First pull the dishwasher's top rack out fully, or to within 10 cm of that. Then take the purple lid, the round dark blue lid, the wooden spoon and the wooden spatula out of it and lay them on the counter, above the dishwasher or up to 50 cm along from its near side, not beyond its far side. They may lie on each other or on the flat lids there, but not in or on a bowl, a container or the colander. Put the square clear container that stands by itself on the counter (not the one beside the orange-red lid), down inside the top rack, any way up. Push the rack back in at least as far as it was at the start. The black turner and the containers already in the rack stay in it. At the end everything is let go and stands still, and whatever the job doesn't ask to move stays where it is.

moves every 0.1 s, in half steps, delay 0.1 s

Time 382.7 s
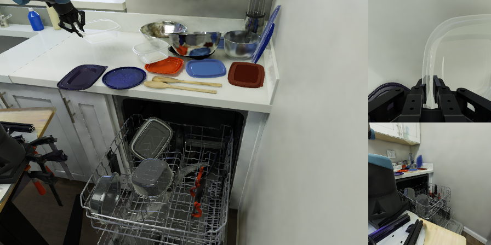C540 R379598522525595519576468557007

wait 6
R498504499
R510496494503502499493
R540476479512508495493
R584448454525518489493
R633412417540530482493
R673380375554540473493
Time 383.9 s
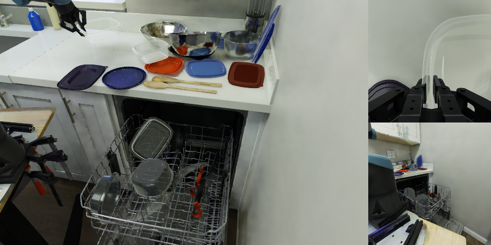C540 R385595519529593524577463552007

R645398392546534476493
R656382356553542468493
R654370323557546461493
R622396351546538469493
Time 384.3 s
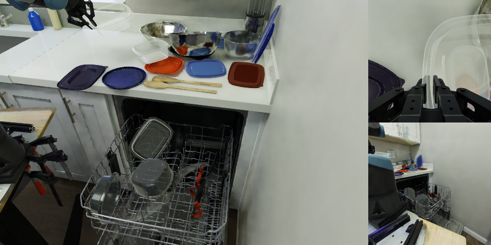C540 R404581504544582537578445529007

R618384318551544460493
R603384296552546454493
R576408334541538464493
R562408319542540459493
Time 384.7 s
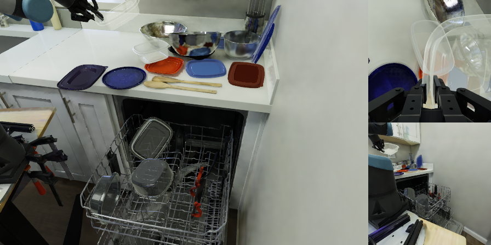C540 R419568482564564543570429501007

R542416321538538457493
R530424331535536460493
R518440360527530465493
R509460404518522476493
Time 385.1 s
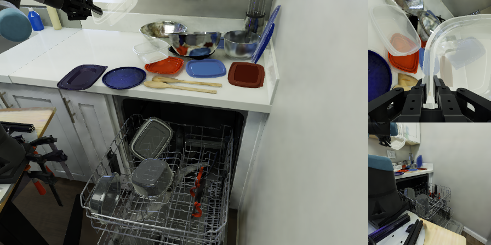C540 R424558462579545541556420480007

R503476442511512485493
R502488469505508491493
R500494484
R500496493
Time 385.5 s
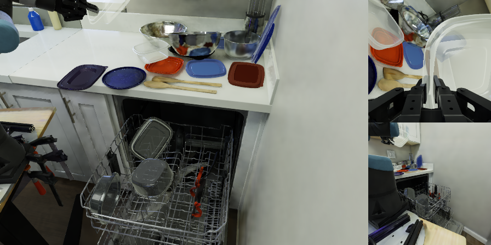C540 R424555455584539538550418473007

R500498496
hold
hold
R511510497498500503493
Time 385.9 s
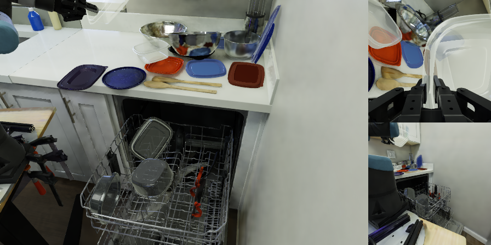C540 R424555455585538538549417473007

R539536488492504507493
R581580471479510513493
R628632442466516522493
R669688406455520534493
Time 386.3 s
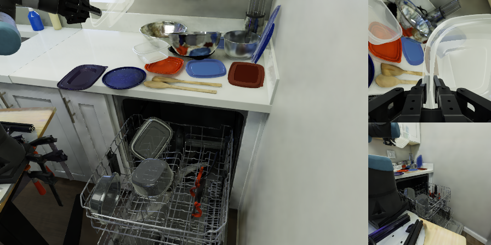C540 R430560452584542533551418476007

R641662415463518529493
R656700380459520539493
R613650403471514530493
R625694362467516541493
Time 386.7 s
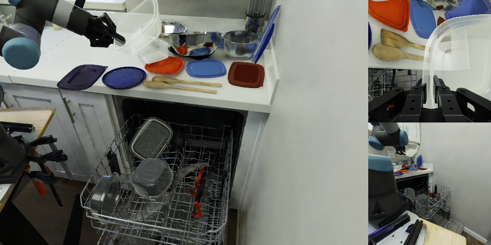C540 R450585439578560516562423485007

R591650389475512532493
R599700343472516544493
R572656375480512535493
R571706328479514548493
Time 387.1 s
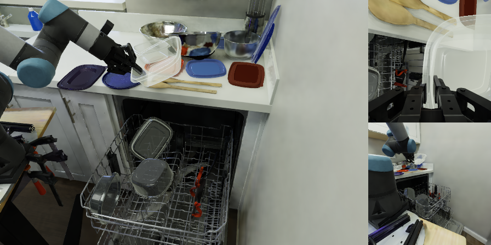C540 R462606423568573504573432489007

R549658367485512538493
R540702325487514548493
R526654365491510536493
R510692333493512544493
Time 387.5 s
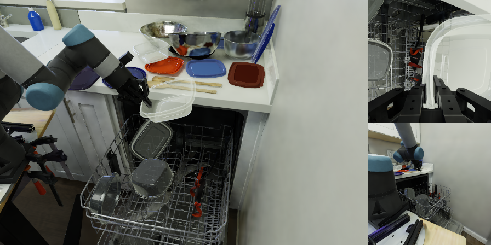C540 R467627404554584495583445489007

R488714316498512552493
R485674349499510541493
R466682347505512544493
R451670359507510541493
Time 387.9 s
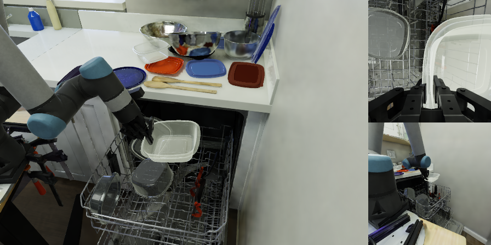C540 R466648387539592492591460486007

R447658375509510537493
R453626401509508528493
R466586434507506520493
R480550463505504512493
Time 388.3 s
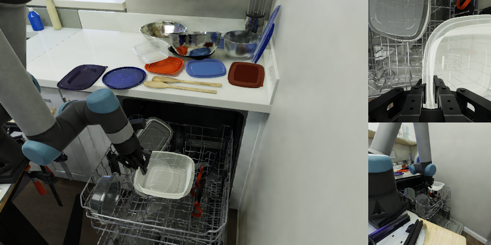C540 R460665372525597494595474481007

R490526481503502506493
R496514491
R500508496
R501504498
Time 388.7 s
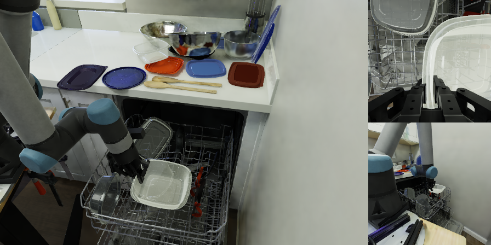C540 R458668370523597494595477480007

hold
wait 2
R503512499
R508542498
R511582497
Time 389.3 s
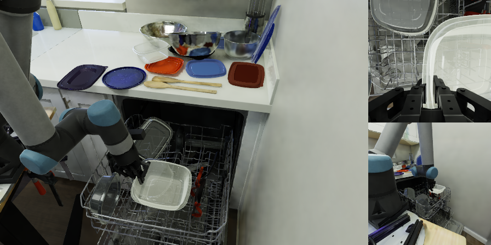C540 R459669370522597495595477480007

R509624496
R503652499
R496656502
R491632504
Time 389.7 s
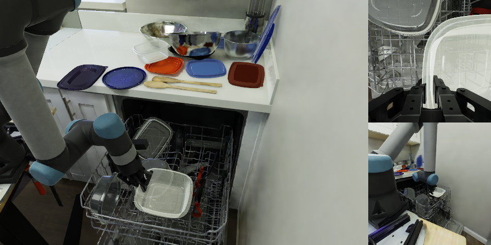C540 R460684370522597495595477480007

R491592504
R494556503
R496528502
R497512501
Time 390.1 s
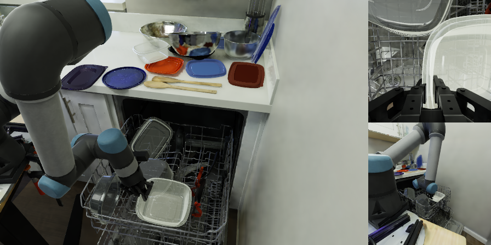C540 R459695370522597495595477480007

R499504502
hold
hold
R500500500500500500529
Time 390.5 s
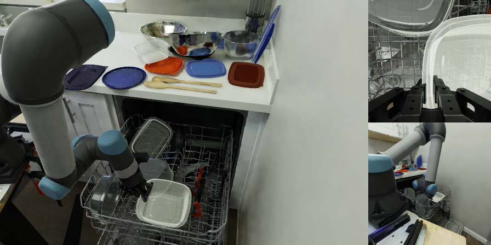C540 R459696370523597495595477480007

R500500500500500500529
R500500500500500500529
R500500500500500500529
R500500500500500500518
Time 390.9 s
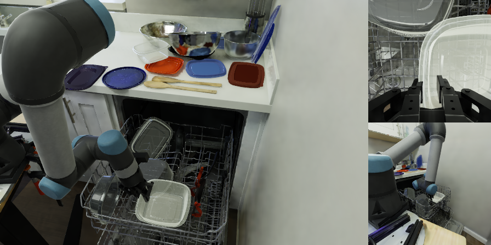C540 R459696370523597495595477480034

hold
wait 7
R496488500
R493476500
R492464502
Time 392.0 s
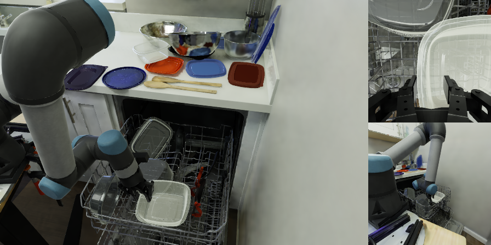C540 R458695370523597495595477480036

R490456501
R490452501
R488450500
R490454501
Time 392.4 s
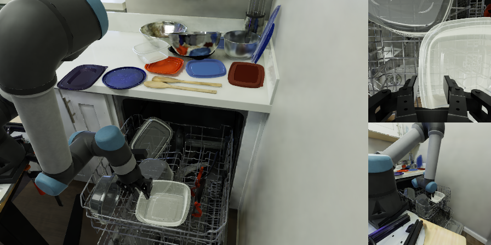C540 R457690370523597495595477480036

R488454500
R488454500
R487452502
R487450502
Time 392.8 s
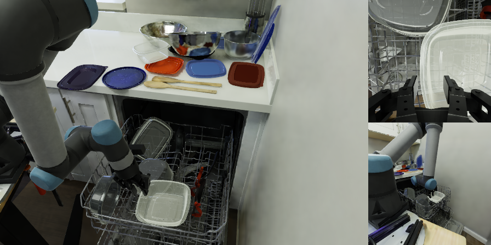C540 R456685371523597495595477480036

R489450503
R489450503
R490454501
R493466500
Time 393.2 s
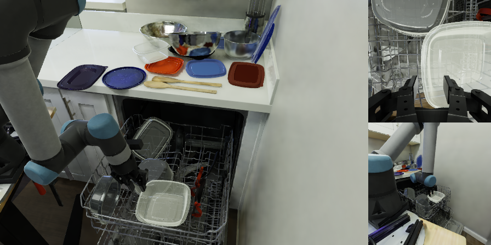C540 R455679371523597495595477480036

R494476499
R496486500
R498492499
R498494499
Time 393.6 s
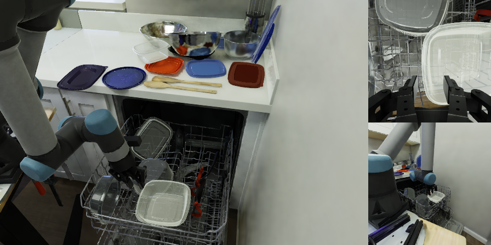C540 R454677371522597495595477480036

hold
hold
hold
hold
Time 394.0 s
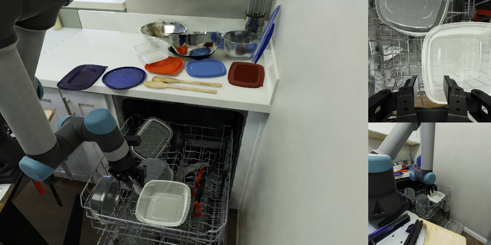C540 R454676371523597495595477480036

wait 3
R502504497502500501500
R509512484506498506500
R515524465512496511500
R525534440519494515500
R532542417528494520500
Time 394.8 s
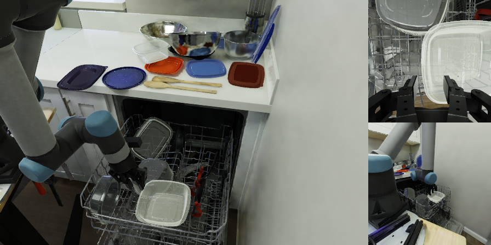C540 R455678368520598498596480480036

R535542395536494521500
R535538379544494520500
R532528368548496516500
R526516363550496513500
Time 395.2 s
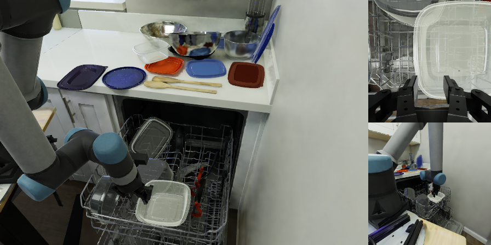C540 R459683356511598514598492481036

R520504364551498508500
R513494372546500503500
R508488389539502500500
R505488415531502499500
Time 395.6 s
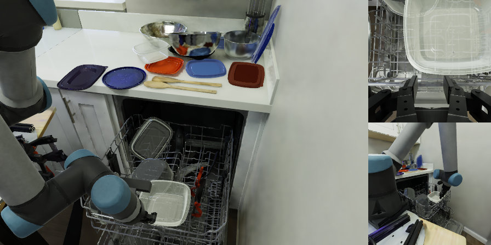C540 R461683340507594533598499481036

R502492444520502498500
R503496467512502500500
R501498482505502499500
R502500492
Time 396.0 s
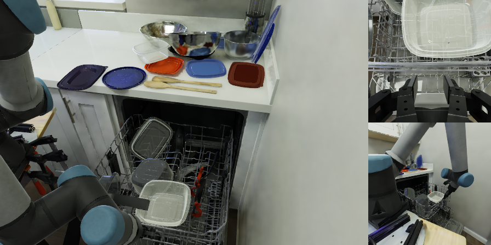C540 R462682334508591541598500480036

R502502497
hold
R502514504
R502524508
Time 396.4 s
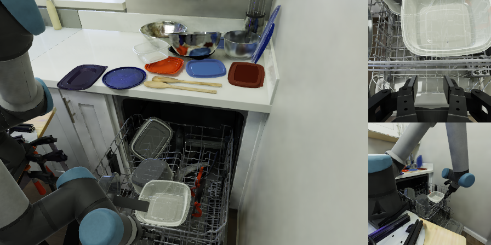C540 R462682333509591541598500479036

R503534511
R503540515
R503544518
R505544519
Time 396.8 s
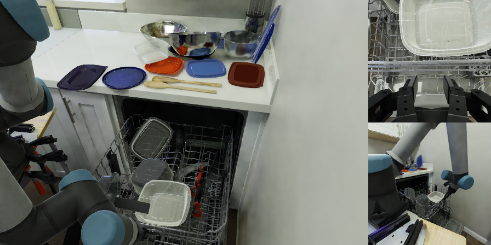C540 R462686334509591541598500479036

R505546519
R505546519
R504538516
R505526519
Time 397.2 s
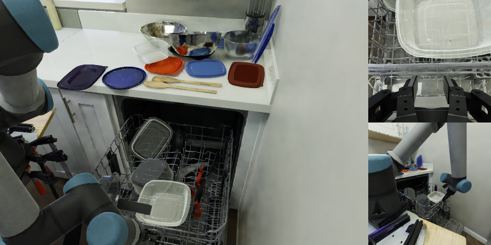C540 R462691336509591541598500479036

R505516524
R506508526
R505504531
R504502532
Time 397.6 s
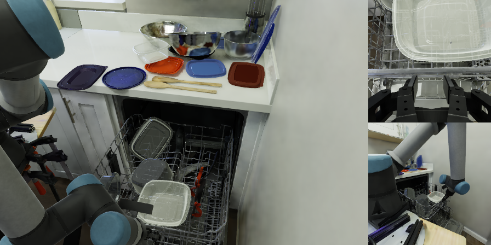C540 R463693339509591541598500479036

R504502532
R506502538
R507502543
R507500548
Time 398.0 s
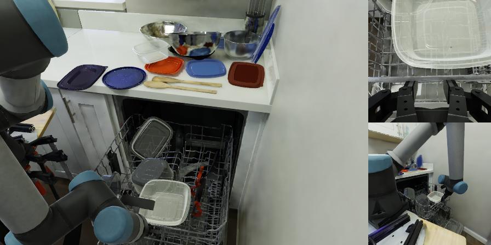C540 R464693342509591541598499479036

R507500552
R508500555
R508500555
R508500555
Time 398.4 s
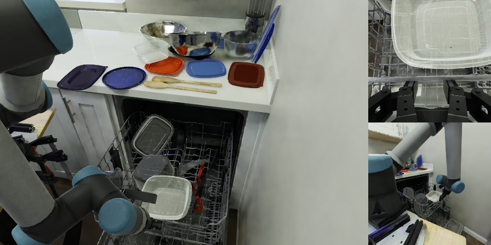C540 R465693348509591541598499479036

R506500550
R506500550
R506500550
R507500552
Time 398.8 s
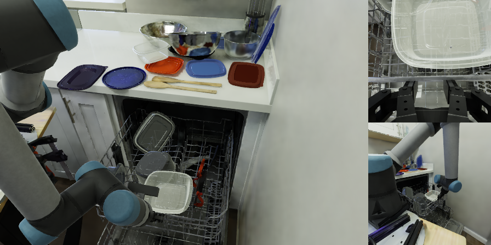C540 R466693353509591541598499479036

R508500555
R508500555
R508500555
R508500555
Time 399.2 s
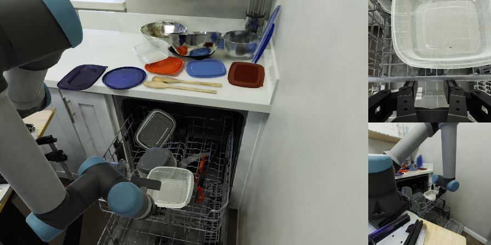C540 R468693359509591541598499479036

R506500550
R506500550
R506500550
R508500551
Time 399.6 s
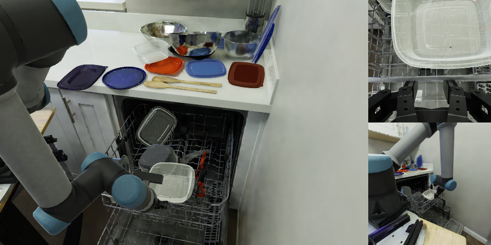C540 R469693365509591541598499479036

R507502552
R508502555
R508500555
R508500555
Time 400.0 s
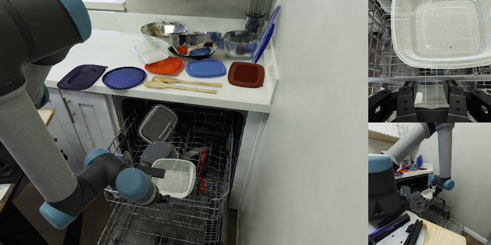C540 R470693370509591541598499479036

R506500550
R506500550
R506500550
R506500550
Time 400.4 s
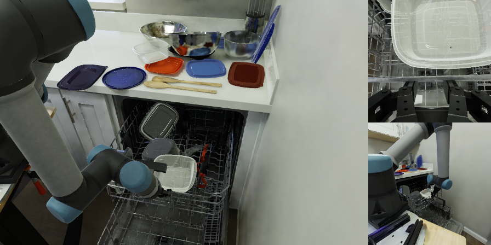C540 R471693376509591541598500479036

R507500552
R507500552
R506500554
R508500555
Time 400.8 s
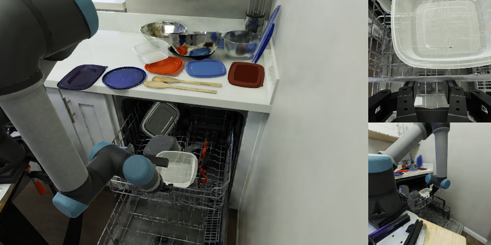C540 R472693381509591541598499479036

R507500548
R507500548
R507500548
R508500551
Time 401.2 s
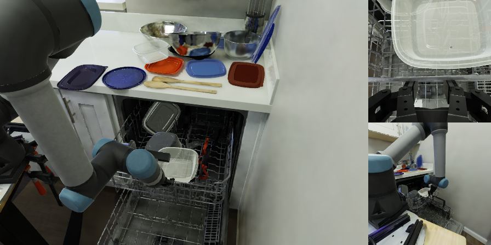C540 R473693386509591541598500479036

R507500552
R509500553
R509500553
R509500553
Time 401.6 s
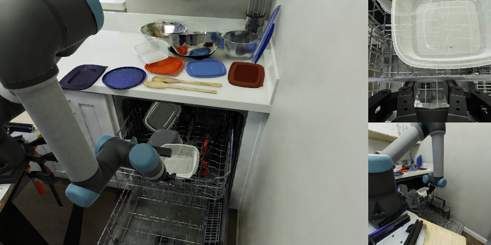C540 R474693392509591541598500479036

R507500548
R507500548
R507502548
R506502550
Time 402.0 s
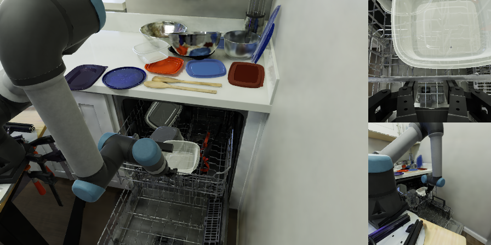C540 R476693398509591541598500479036

R508502551
R507500552
R509500553
R509500553
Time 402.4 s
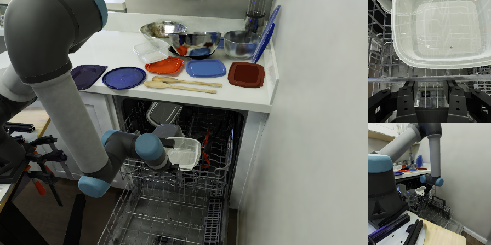C540 R477694403509591541598500479036

R507500548
R507500548
R507500548
R508500551
